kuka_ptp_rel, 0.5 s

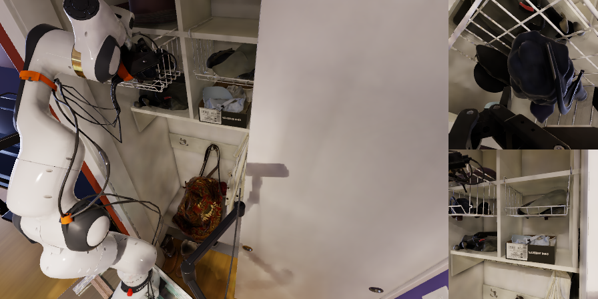R joints 19 -27 1 -80 17 103 -41, 403 219 295, 59 51 -62, -79 52 -33, 87. Camera -68 -495 575, 62 42 -66, 57 -82 0

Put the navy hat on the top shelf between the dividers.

PTP_REL {A1 0.38, A2 6.09, A3 -0.33, A4 4.75, A5 -1.39, A6 -6.21, A7 -3.53}
GRIP(86.7)
